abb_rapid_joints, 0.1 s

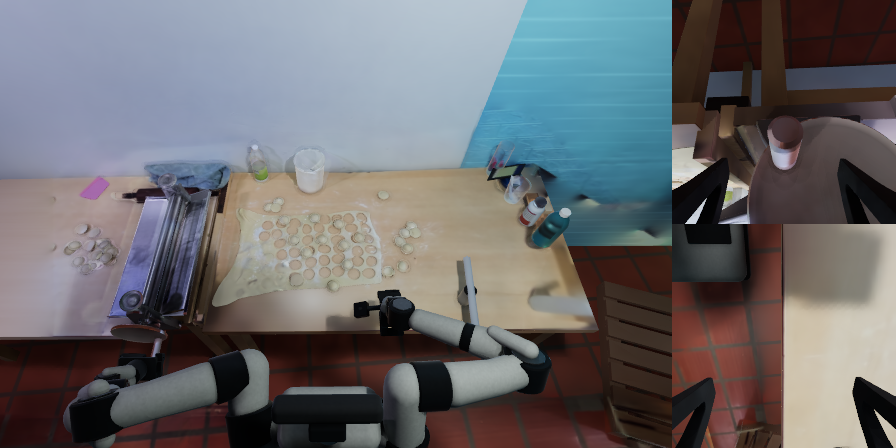R joints -55 73 -74 -142 -7 59 -57, 313 -173 134, 4 0 -100, 100 2 4, 89. L joints -24 113 -74 -99 -100 16 16, 208 553 89, 57 6 -82, -2 100 6, 69. Camera -83 -17 1270, 55 0 -84, 0 -100 0
T_ROB_R: MoveAbsJ [-55.1,72.7,-74.1,-142.3,-6.9,58.6,-56.6], vmax, fine, tool0;
T_ROB_R: g_MoveTo 89.2;
T_ROB_L: MoveAbsJ [-23.9,112.6,-74.1,-99.4,-99.9,15.8,15.8], vmax, fine, tool0;
T_ROB_L: g_MoveTo 69.3;

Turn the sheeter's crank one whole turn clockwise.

T_ROB_R: MoveAbsJ [-55.2,72.7,-73.9,-142.0,-6.8,58.2,-57.0], vmax, fine, tool0;
T_ROB_R: g_MoveTo 89.1;
T_ROB_L: MoveAbsJ [-22.9,109.9,-72.4,-97.8,-99.7,15.0,14.3], vmax, fine, tool0;
T_ROB_L: g_MoveTo 57.4;
